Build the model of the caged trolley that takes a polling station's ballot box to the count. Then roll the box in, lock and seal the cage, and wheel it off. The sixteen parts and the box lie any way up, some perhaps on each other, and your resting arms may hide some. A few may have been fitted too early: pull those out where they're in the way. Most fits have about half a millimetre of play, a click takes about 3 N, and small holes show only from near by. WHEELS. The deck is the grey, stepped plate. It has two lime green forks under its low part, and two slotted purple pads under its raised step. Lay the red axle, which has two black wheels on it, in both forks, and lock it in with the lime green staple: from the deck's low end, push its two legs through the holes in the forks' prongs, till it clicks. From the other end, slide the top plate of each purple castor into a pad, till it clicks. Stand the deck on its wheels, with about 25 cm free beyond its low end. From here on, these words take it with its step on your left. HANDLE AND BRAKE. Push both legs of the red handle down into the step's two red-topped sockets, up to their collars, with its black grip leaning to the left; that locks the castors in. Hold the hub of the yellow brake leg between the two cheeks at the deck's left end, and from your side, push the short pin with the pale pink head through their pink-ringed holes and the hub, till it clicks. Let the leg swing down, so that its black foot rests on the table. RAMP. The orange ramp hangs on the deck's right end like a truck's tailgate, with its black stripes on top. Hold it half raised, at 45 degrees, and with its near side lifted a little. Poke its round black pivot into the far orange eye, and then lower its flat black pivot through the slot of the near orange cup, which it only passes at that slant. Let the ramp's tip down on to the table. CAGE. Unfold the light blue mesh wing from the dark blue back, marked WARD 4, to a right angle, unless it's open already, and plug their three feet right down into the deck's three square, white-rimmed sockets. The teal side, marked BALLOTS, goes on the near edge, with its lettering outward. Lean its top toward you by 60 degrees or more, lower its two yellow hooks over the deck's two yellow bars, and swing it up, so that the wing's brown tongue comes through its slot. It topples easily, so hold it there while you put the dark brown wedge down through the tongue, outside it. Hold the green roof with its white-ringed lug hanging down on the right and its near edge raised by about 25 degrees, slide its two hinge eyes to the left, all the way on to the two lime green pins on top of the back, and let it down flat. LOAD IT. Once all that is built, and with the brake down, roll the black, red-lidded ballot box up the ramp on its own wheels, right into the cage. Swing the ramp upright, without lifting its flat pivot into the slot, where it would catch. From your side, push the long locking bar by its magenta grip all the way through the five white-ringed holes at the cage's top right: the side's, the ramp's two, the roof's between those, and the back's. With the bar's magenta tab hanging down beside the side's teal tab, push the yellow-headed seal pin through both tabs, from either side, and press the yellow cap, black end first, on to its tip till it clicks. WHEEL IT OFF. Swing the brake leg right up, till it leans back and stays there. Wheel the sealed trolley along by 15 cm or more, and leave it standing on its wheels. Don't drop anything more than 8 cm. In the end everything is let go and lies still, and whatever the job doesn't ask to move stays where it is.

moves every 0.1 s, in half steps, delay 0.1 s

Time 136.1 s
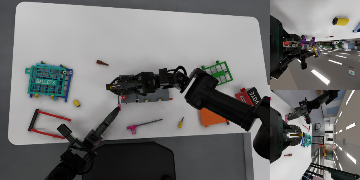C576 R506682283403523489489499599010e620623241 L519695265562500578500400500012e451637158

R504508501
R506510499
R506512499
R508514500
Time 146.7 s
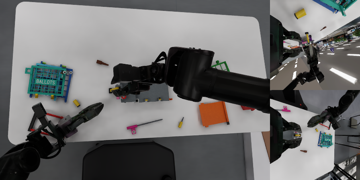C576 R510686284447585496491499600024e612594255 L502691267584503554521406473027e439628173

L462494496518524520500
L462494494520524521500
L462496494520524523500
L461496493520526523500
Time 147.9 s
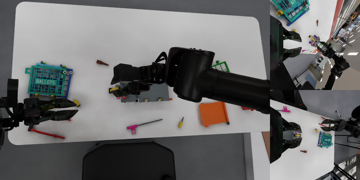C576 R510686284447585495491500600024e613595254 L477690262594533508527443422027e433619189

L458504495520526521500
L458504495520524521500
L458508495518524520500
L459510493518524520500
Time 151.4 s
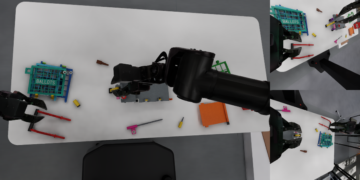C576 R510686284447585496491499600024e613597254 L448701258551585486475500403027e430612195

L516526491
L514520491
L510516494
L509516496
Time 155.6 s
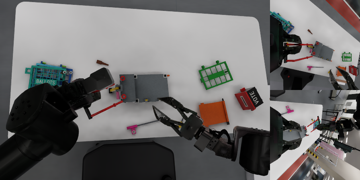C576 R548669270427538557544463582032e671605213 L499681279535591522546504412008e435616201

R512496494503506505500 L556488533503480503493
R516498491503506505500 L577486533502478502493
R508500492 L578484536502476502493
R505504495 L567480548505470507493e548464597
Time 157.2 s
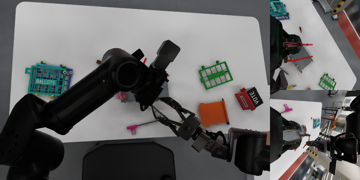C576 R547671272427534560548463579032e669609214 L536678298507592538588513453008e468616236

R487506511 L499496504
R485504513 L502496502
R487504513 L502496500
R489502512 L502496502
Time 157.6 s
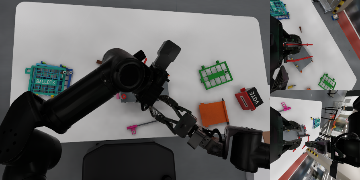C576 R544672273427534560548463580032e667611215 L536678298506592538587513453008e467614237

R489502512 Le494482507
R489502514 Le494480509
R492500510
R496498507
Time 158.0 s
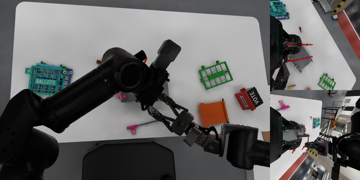C576 R542673275427534560548464580032e665612217 L536677299506592539587514453008e466612237

R499496504
R499496504
R499496504
R499496504
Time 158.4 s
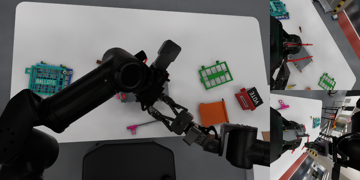C576 R542673275428534560548463579032e665613217 L536677298507592538587513453008e466612237

hold
hold
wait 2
R497502505
R492504508
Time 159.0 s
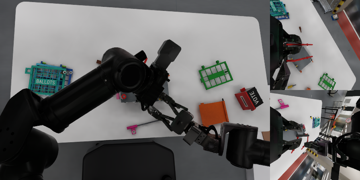C576 R542673276427534560548463579032e664613218 L536677299507592538587513453008e466612237

R484506517
R479508520
R486506515
R489506512
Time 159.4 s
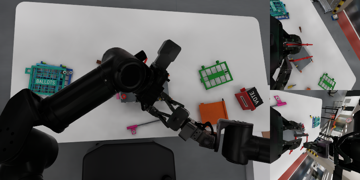C576 R539674279427534560548463579032e662615220 L536677299507592538587513453008e466612237

R490506510
R488504510
R488506510
R492504508
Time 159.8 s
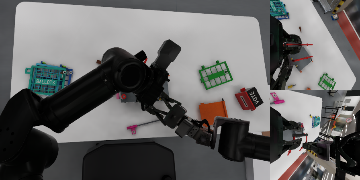C576 R536675281427534560548463579032e660616221 L536677299507592538587513453008e466612237

R492504507
R492504508
R492502507
R497502503502500498468
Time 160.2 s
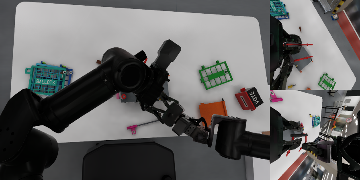C576 R535676282427534560548463579032e658617222 L536677299507592538587513453008e466612237

R500502500500500498468
R500500500500500500477
R500500500500500500488
R500500500500500500488
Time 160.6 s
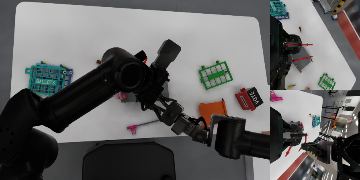C576 R535676282428534560548463579013e658617222 L536677299507592539587513453008e466612237

R500500500500500500488
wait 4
L500500498500500500514
L500500498500500500513
L500500500500500500511
L500502502500498500505
hold
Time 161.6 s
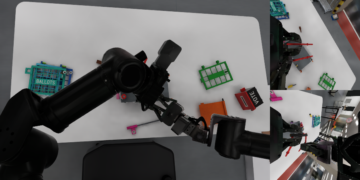C576 R535676282428534560548463579013e658617222 L536677299507592538587513453020e466612237

hold
hold
L501492496
L500482492
L499466487
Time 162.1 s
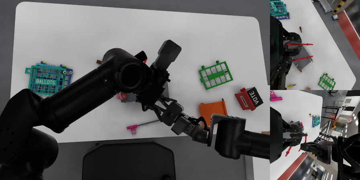C576 R535676282428534560548463579013e658617222 L536677298506592538588513454020e465611237

L494454488
L495456493e479460510
L497466495e481456510
R498498500497504503490 L480472498
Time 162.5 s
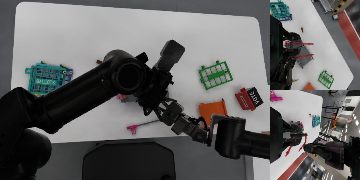C576 R535676282428534560548463579013e658617222 L536669295507592538588512454020e462607237

R494494501494506507490 L470476497
R488488499489510514490 L451468497
R485482503488514518490 L441458497e447454482
R485484501491510514490 L446460502e451452483
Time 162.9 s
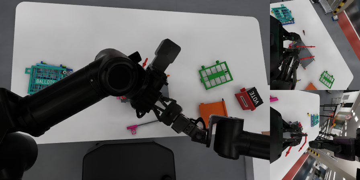C576 R534675283430533563556472578013e657619222 L528664293507592537588512454020e455602235

R484484498488510516490 L445460500504502499500
R485482501486514517490 L442460493
R484482500486514517490 L437456496
R484482500488512518490 L441454499
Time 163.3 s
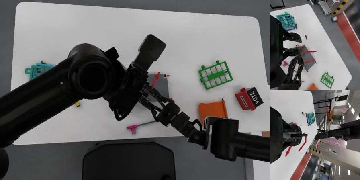C576 R531672284432531566565485574013e655622221 L516657292508592538587512453020e446595230

R484482500488514518490 L439454497
R485484501486514517490 L439454499502500498500e458462466
R484482500486514517490 L439454497e461464463
R485480501487514520490 L433454497504500499500
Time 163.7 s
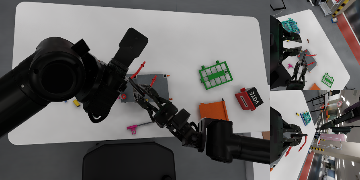C576 R529669285436530570574500568013e652626220 L504649290509592538587512452020e438589224

R484480498487512520490 L439456497
R484482500483516521490 L445466498505504495500
R481478504481520522490 L454476496504510491500
R477474503480520526490 L475506492505518487500
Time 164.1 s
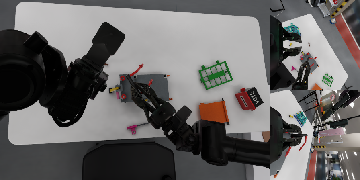C576 R526665285440529575580518557013e648630218 L494643289514591540585510449020e432587216

R477474501480520526490e464540476 L499532494508524483500
R479476502480522526490e461542473 L520552486506528481526e474520441
R479476502480522526490 L526558485506530481526e473510437
R479476502480520526490 L526562483508532483520
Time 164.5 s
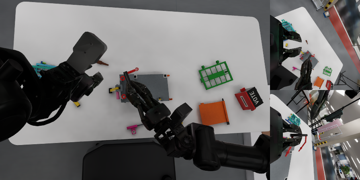C576 R521660286446530579582540541013e640637215 L496650290533585542575503434039e427590206

R481478504480522526490 L527568479506532481508
R481478504480522526490 L528570477504532480500
R479478502478520526490 L523574479504532482500
R483480504480520524490 L522572482504532480500
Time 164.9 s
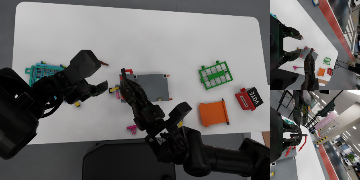C576 R517656286453533582578559522013e631643212 L502662288554576537557500418046e425593198

R483480504482520525490 L520572484502530480500
R487488501486514517490 L520574486504528482500
R492492500489510512490 L523572487504530480500
R497496503494506507490 L523568487504530480500
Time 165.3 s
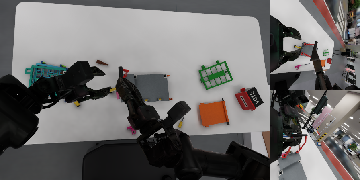C576 R515653287457535583572569509013e624646209 L507672286569567527538498408046e426598197

L516562491503524484500
L512546494503516488500
L509536496502514490500
L509530496504514493500
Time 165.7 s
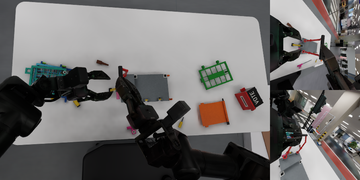C576 R515653287458535583571570506013e623646209 L511683285581557516521498402046e431608201

L509528498502510492500
L507522497501508494500e521532507
L505520497501508496500
L504508501
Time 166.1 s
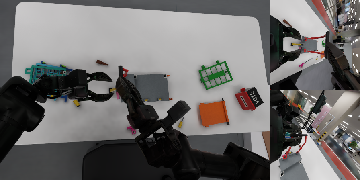C576 R515653287457535583570571506013e623646209 L512688284584553511513499401046e435614203

L503508503501504496500
L506510501503506495500
L506514501503506495500
Re504494511 L502510500
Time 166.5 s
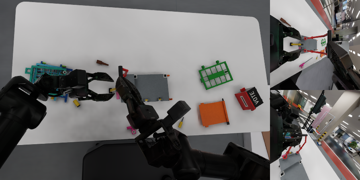C576 R515653287457535583570571506013e623646209 L513690284586551508510500400046e437617205

Re504494511 L500504500
hold
hold
hold
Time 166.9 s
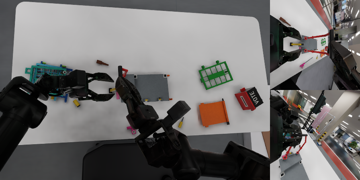C576 R514653287457535583570571506013e623646210 L513690284586550508509500400046e438618205

hold
hold
hold
hold
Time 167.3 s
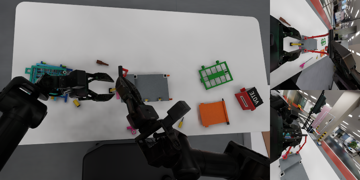C576 R514653287457535583570571506013e623646210 L514690284586550508509500400046e438618205

L506504501
L512508503
L520512502
L518514502
L516512500
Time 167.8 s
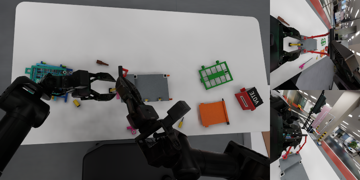C576 R514653287457535583570571506013e623646210 L516692284586550508509500400046e439619206

L514510501498500500500
L510508500
L510508500
L512508501
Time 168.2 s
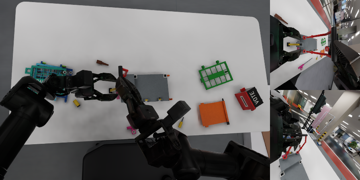C576 R514653287457535583570571506013e623646210 L518693284586550508509500400046e441620207

L512508501
L506506499498500500460
L502504500498500500460
L502502500500500500463
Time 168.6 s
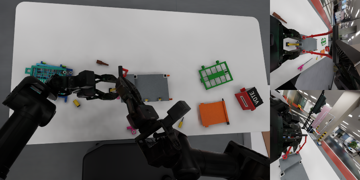C576 R514653287457535583570571506013e623646210 L520694285586550508509499400032e441621207

L502500500500500500475
L502500500500500500475
L502502500500500500475
hold
hold
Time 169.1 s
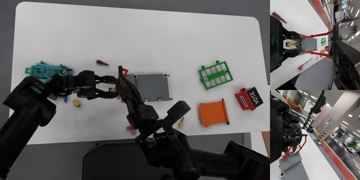C576 R514653287457535583570571506013e623646210 L520694285586550508509499400027e442621207

hold
hold
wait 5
R500506500
R500510500
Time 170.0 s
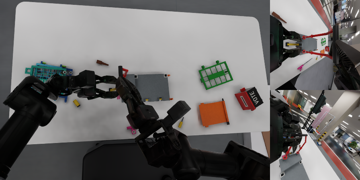C576 R515653287458535583570571506013e623646210 L520694285586550508509500400027e442621208

R500514498
R500516498500498498490
R498514498
R498510498
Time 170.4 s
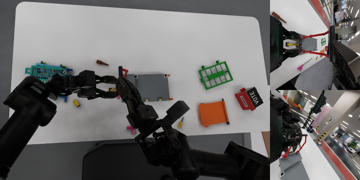C576 R515655287458535583571570506013e623646210 L520694285586550508509500400027e442621208

R498512498
R498516498
R498522498
R498524498
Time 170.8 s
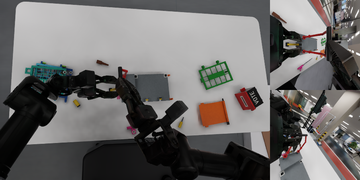C576 R514658287457535583571570507013e623646209 L520694285586550508509500400027e442621208

R500526498
R500522498
R498520498
R500520498
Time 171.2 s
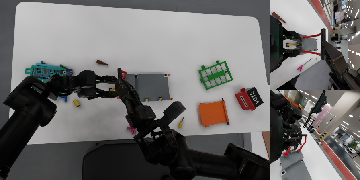C576 R515662287457535583571570507013e623647208 L520694285586550508509500400027e442621208

R500514498
R500514498
R498516498
R498514498
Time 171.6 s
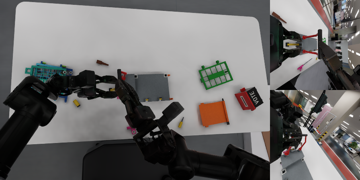C576 R515664287457535583571570507013e623647207 L520694285586550508509500400027e442621208

R500512498
R500508498
R500506498
R498506500
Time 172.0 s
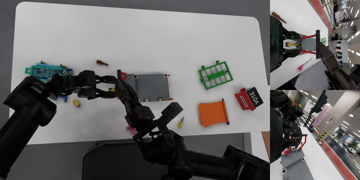C576 R515665287457535583571570507013e623647206 L520694285586550508509500400027e442621208

R498506500
R500506498
R500506498
R500506498
R500504498
R500504498
R500504498
R500504498
R500504498
R500504500
R500504500
R500502500
hold
R500500500500500500516
R502500500500500500516
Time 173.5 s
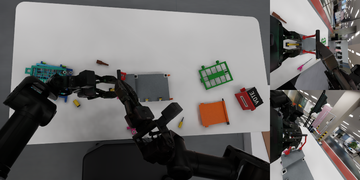C576 R514666287457535583571570507013e623647206 L520694285586550508509500400027e442621208

R502500500500500500514
R500494502502500500506
R500494502
R500494500
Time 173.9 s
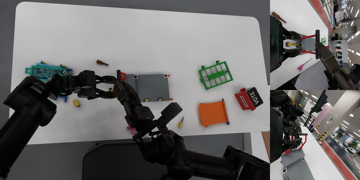C576 R515667287457535583571570507027e623647206 L520694285586550507509500400027e442621208

R498494500
R498496500
R504494493
R508490483
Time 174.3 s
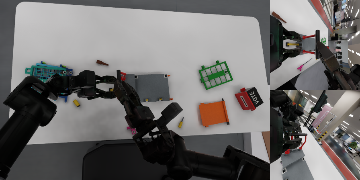C576 R515665287457534584571570507027e624647206 L520694285586550507509500400027e442621208

R521490468
R530490457496498499500
R548500461491494496500 L500500500500500500516
R562508471489492493500 L500500500500500500516
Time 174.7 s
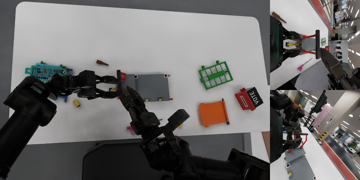C576 R521664280456537582571570507027e631646204 L520694285586550508509499400027e442621208

R548506486495494495500 L500498500500500500514
R548508496493494494500 L501492504500500500506
R558514497489492493500 L501492504
R573512504490492492500e573458494 L501492504
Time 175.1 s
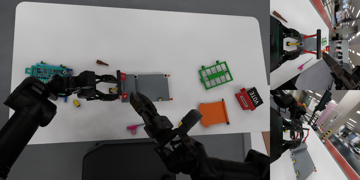C576 R530667278454544577574567505027e642641203 L520695284586551507509498400041e442621207

R571512502490490492500e572454491 L501492504
R573514502490490492500 L501494504
R573516502490492490500 L502496502
R573512504490492490500 L496494501
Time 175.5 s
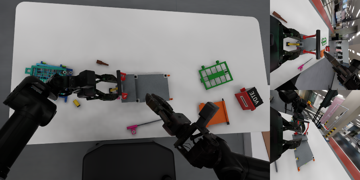C576 R544671277452554569577563505027e657631202 L520694284586551507509499400041e441621208

R571512504490490492500 L490490500
R572512506490490492500 L484490500
R573512504490492490500 L480488500
R573512504490492490500e541440489 L473484500
